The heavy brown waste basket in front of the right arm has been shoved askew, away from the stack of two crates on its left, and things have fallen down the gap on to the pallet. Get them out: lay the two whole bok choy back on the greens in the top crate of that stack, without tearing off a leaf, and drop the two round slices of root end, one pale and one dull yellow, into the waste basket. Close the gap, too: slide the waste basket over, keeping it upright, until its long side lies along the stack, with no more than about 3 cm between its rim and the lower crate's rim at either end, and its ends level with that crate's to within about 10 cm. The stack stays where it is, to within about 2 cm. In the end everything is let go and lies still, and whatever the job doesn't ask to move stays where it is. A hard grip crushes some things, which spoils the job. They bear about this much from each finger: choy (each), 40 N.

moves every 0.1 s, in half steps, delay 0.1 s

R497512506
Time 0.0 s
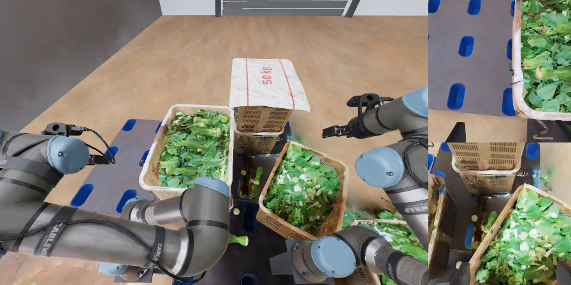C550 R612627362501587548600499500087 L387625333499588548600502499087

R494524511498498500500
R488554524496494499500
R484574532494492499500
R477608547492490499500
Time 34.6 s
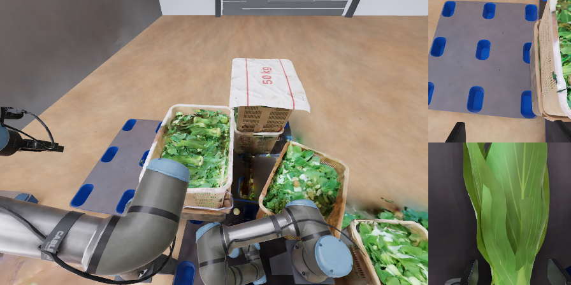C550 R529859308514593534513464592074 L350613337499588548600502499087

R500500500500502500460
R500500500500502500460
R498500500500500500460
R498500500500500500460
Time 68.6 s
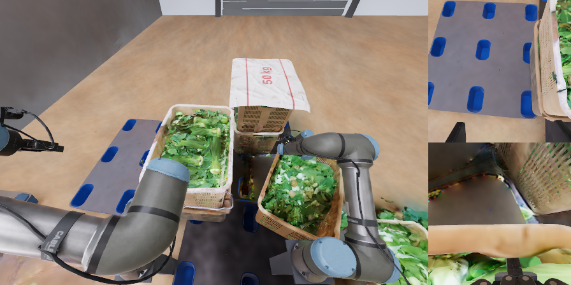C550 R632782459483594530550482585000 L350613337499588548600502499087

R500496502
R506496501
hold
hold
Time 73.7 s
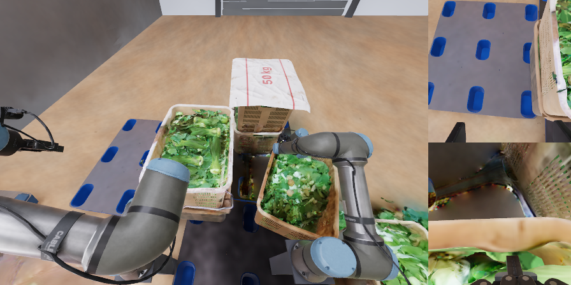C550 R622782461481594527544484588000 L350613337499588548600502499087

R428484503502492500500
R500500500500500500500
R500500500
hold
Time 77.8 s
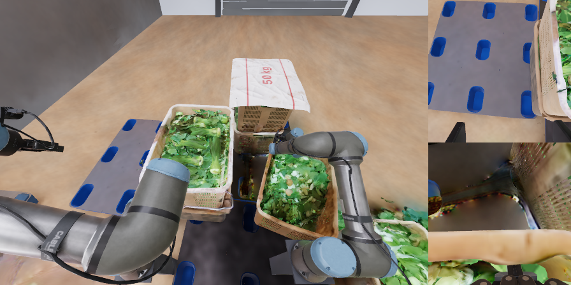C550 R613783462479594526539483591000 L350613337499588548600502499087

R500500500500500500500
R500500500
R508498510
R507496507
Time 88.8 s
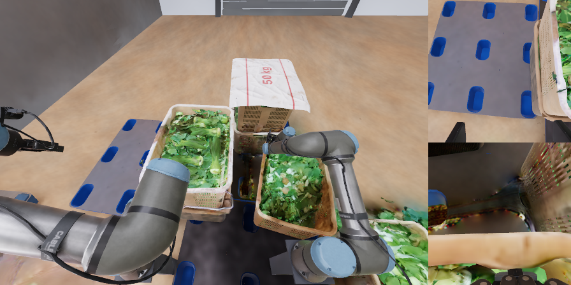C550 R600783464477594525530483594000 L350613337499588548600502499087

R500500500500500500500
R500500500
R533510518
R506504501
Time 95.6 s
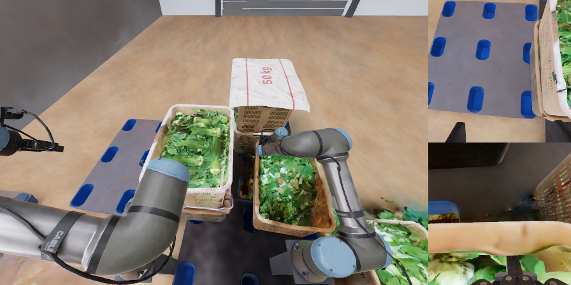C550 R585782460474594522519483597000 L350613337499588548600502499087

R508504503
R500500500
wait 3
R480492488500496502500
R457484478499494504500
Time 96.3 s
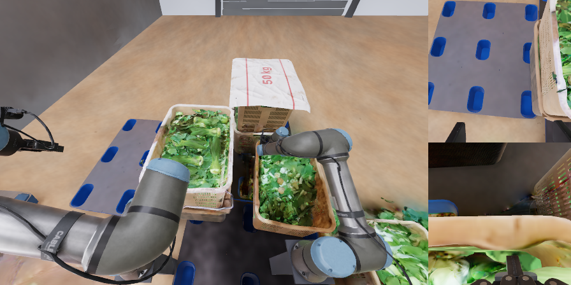C550 R586783461474594522519483597000 L350613337499588548600502499087

R440476471500494502500
R440472473
R500500500
R500500500500500500500
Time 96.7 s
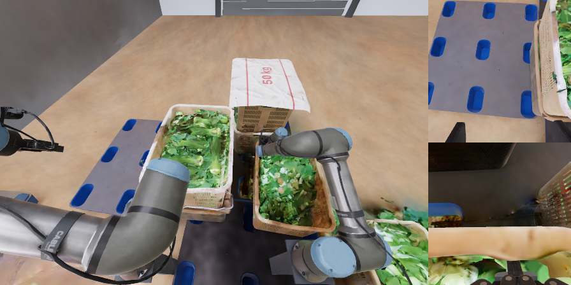C550 R583782458472594521517484597000 L350613337499588548600502499087

R501498504
R509500508
hold
hold
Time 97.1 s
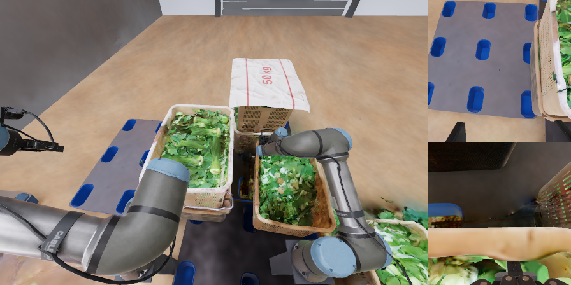C550 R583782459472594521517483597000 L350613337499588548600502499087

R480494488
R457486478
R440476471
R500500500500500500500
R500500500
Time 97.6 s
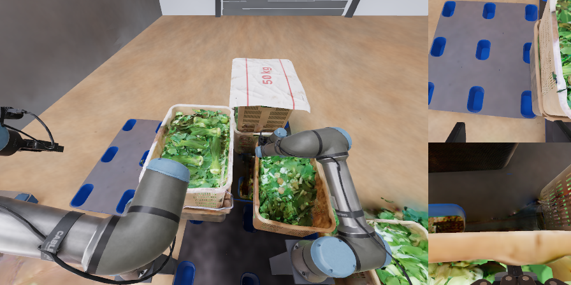C550 R580782456474594520517484597000 L350613337499588548600502499087

R530510524
R519506518
R506504501
hold
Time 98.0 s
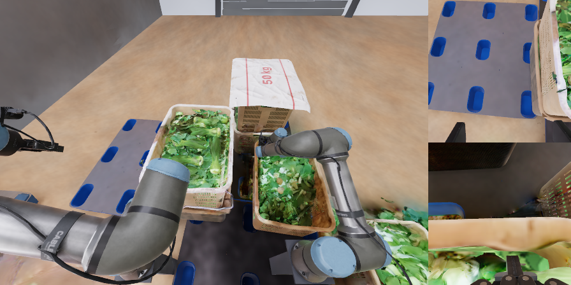C550 R583782458474594521517484597000 L350613337499588548600502499087

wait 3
R501504527502496502500
R505510554502492502500
R486502534502492502500
R462490495
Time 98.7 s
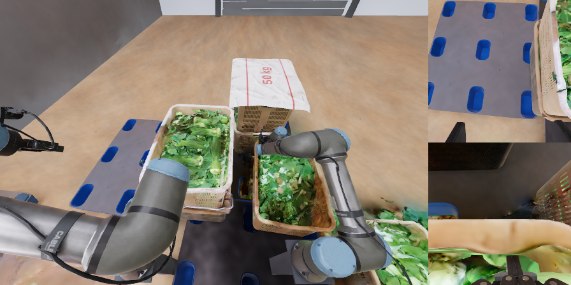C550 R583783463472594521515483597000 L350613337499588548600502499087

R443478467
R440472473
R500500500500500500500
R500500500
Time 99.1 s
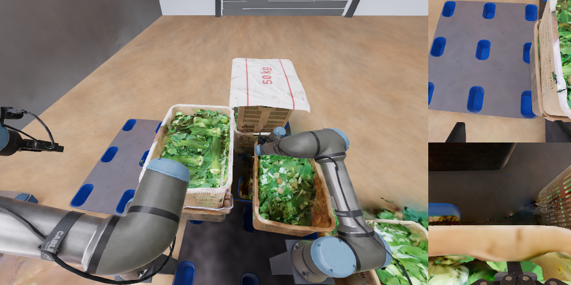C550 R581784461473594520514483598000 L350613337499588548600502499087

hold
R509500506
hold
hold
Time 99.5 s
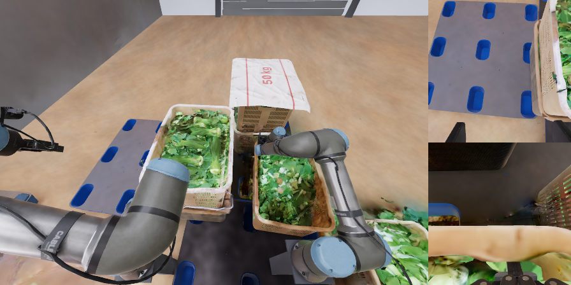C550 R581784461473594520514483598000 L350613337499588548600502499087

R480492488
R458484476500500502500
R442474471
R500500500500500500500
R500500500
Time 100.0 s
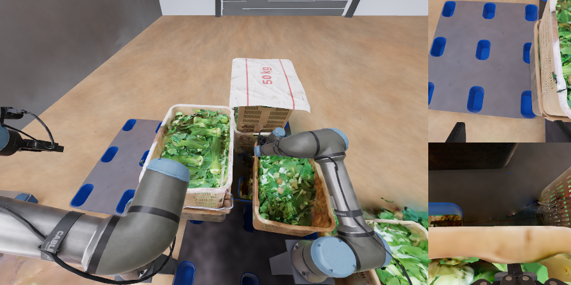C550 R581785459474594520515484598000 L350613337499588548600502499087

R501498504
R509500508
hold
hold
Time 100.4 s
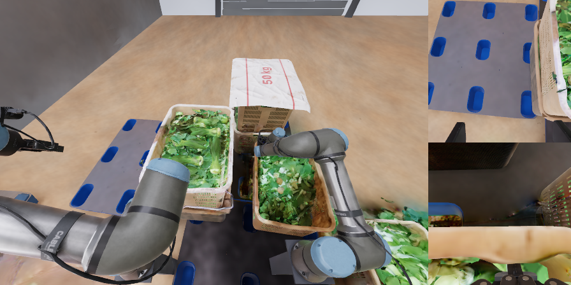C550 R581785459473594520515484598000 L350613337499588548600502499087

R479492490
R457484478502498502500
R441476469
R430472469
R500500500500500500500
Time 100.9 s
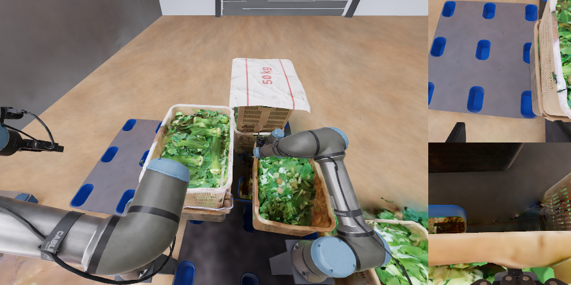C550 R578784457474594520515483597000 L350613337499588548600502499087

R500500500
R518508515
R516502523
R506504501
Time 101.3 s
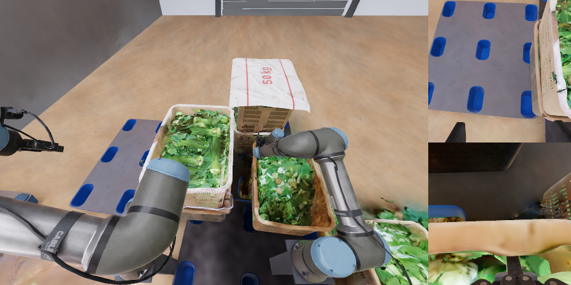C550 R579784457474594520515483597000 L350613337499588548600502499087

hold
hold
R507490495498504498500
R512480490496508497500
R531458473493522495500
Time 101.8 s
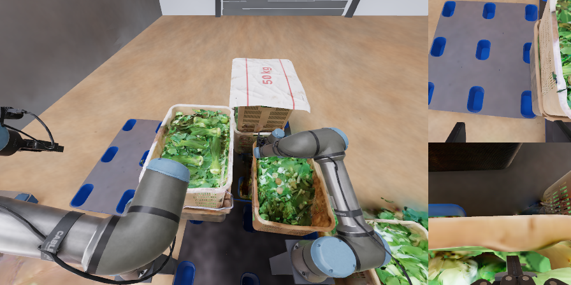C550 R580784457475595520516484597000 L350613337499588548600502499087

R544442459489532494500
R573434432483550491500
R588436416479560490500
R605446399476568488500
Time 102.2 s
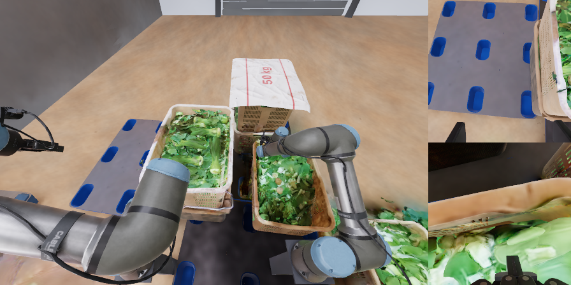C550 R589775447483597516538491592000 L350613337499588548600502499087

R608454395476568488500
R609464389474570487500
R609468389476570488500
R609474387474570487500
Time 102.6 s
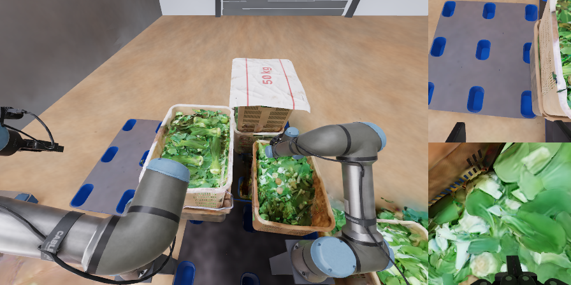C550 R609768427496600504573500568000 L350613337499588548600502499087

R609476387476570488500
R608480385474570487500
R608480385474570487500
R606484385474570487500
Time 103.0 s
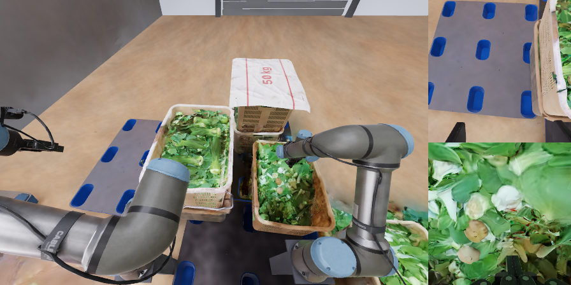C550 R629764406502599488596501529000 L350613337499588548600502499087

R606486385474570487500
R604490384474570487500
R604490386473570489500
R602492386474570487500
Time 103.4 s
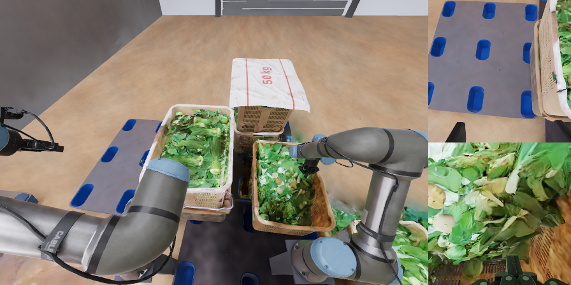C550 R648763384500595470599495485000 L350613337499588548600502499087

R599494388474568487500
R595498391474568487500
R591504390474568487500
R584510391472570487500
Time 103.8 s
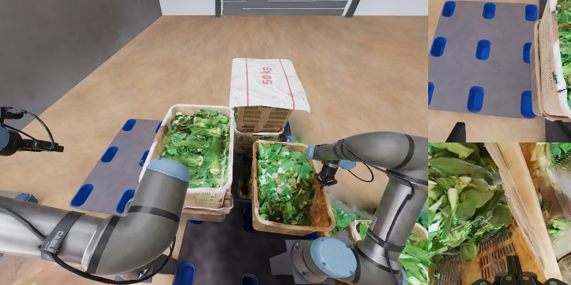C550 R666762364491589456582481446000 L350613337499588548600502499087

R578514392472570487500
R569522397472570487500
R558528401472568487500
R539544407472568487500
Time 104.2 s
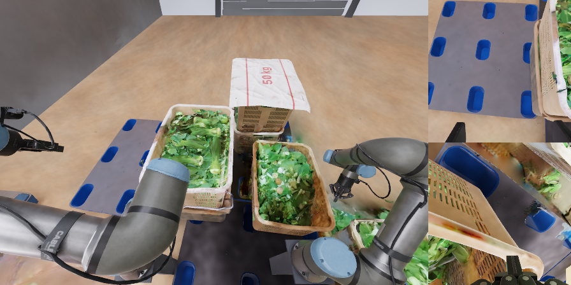C550 R680765344476582447549463421000 L350613337499588548600502499087

R524556413472568487500
R496568430473562489500
R482572444475556490500
R469570468481542491500
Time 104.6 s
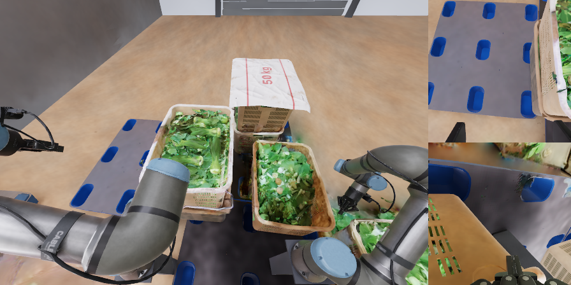C550 R683776329460575447511446416000 L350613337499588548600502499087

R469564480485534491500
R475548493491522496500
R482536499492516497500
R492518501496508499500
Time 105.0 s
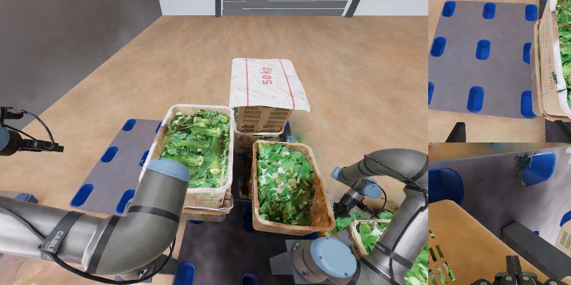C550 R678786325453572449492439421000 L350613337499588548600502499087

R498508502
hold
hold
hold
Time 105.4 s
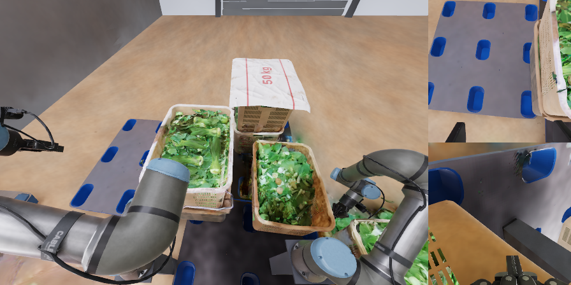C550 R677788326451571449490438422000 L350613337499588548600502499087

hold
R481502491
R461504481502500500500
R446498470
R450490471
R451486469
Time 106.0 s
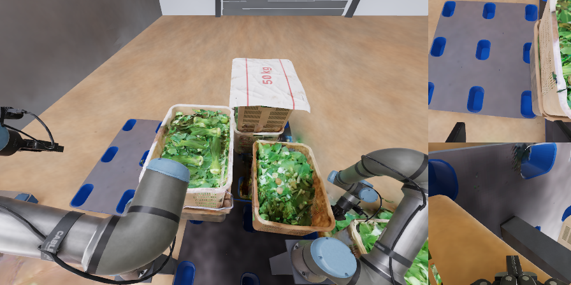C550 R671788322451572450490439422000 L350613337499588548600502499087

R500500500
R500500500
R509504508
R519504520
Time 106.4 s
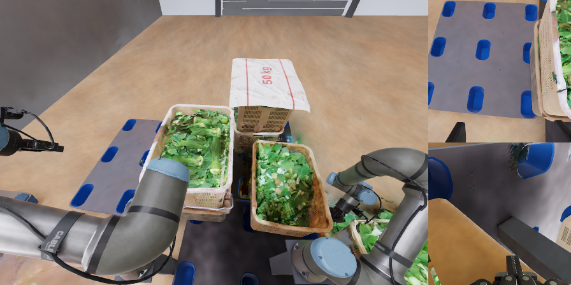C550 R670788320452572450491439422000 L350613337499588548600502499087

R506500503
hold
hold
R479498490500502500500
R461494481500506500500
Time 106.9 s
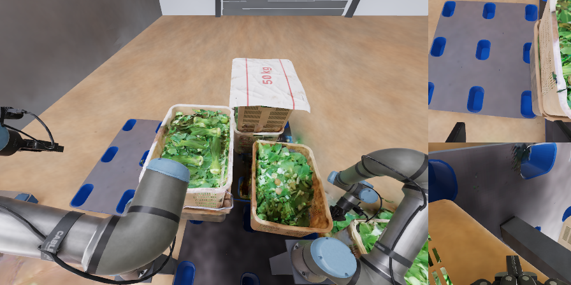C550 R671789321451572450490439422000 L350613337499588548600502499087

R446490474
R450486475
R500500500
R500500500500500500500
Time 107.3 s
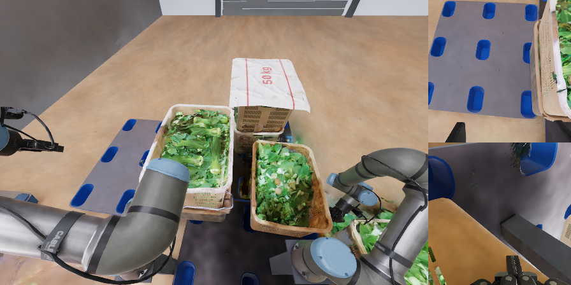C550 R668789319451572451488439422000 L350613337499588548600502499087

R503498505
R513502508
hold
hold
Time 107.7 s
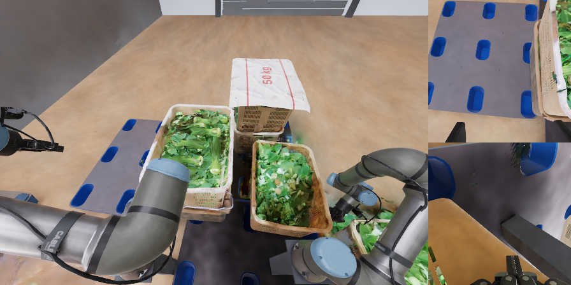C550 R668789320451572452488439422000 L350613337499588548600502499087

R479494490
R458490482498502502500
R444486474
R500500500500500500500
R500500500
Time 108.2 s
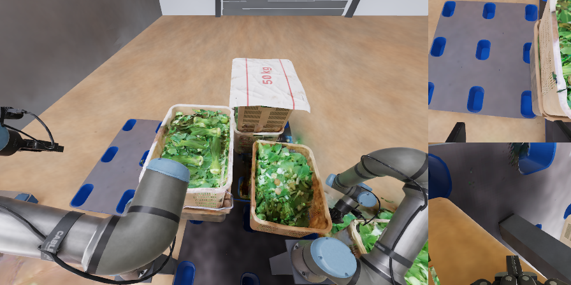C550 R667789318451572451488439422000 L350613337499588548600502499087

R492498501
R505500505
hold
hold
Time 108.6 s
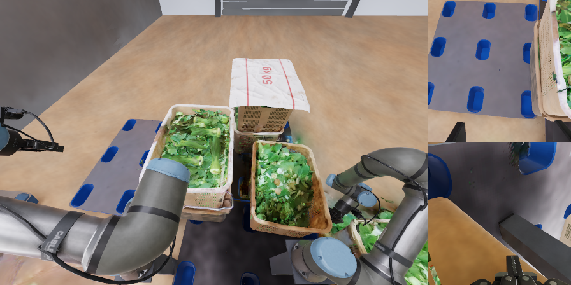C550 R666789318451572451488439422000 L350613337499588548600502499087

R481494493500502502500
R460488485498504502500
R447484478
R500500500500500500500
R500500500
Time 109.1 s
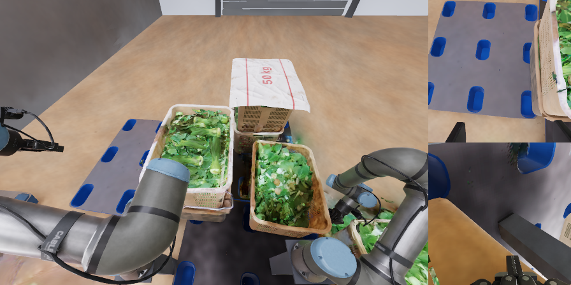C550 R663788316450572451488439422000 L350613337499588548600502499087

R550512525
R535506520
R504502501
hold
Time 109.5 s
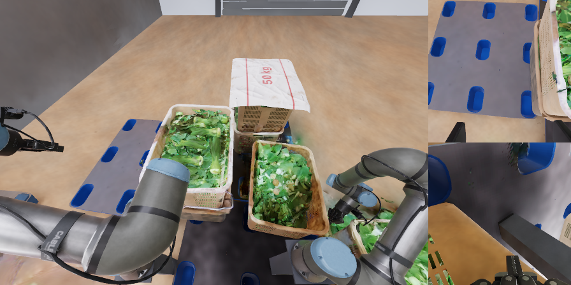C550 R667789318451572451488439422000 L350613337499588548600502499087

hold
R479500494500506502500
R455500488500510502500
R443494480500510502500
R447488476
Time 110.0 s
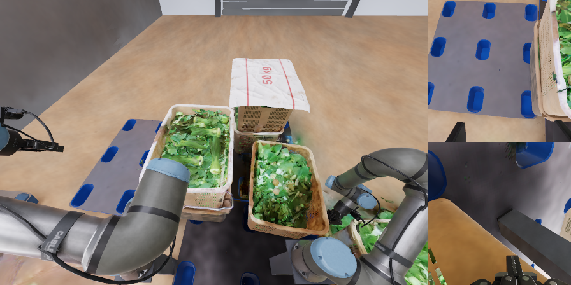C550 R662789316448571453486438423000 L350613337499588548600502499087

R450484475
R500500500500500500500
R500500500
R529508519
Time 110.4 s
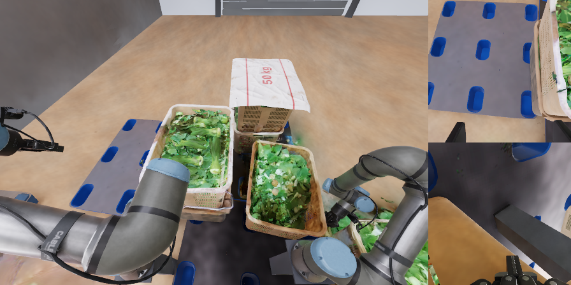C550 R658788314448572453485439423000 L350613337499588548600502499087

R512502512
R506502503
hold
R479496492500504502500
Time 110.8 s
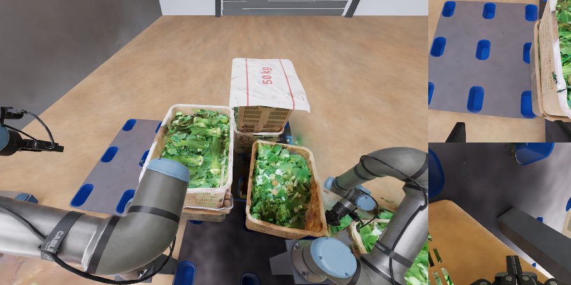C550 R660789316448572454485439422000 L350613337499588548600502499087

R458494486500508502500
R445488480500506502500
R447486478
R442482473
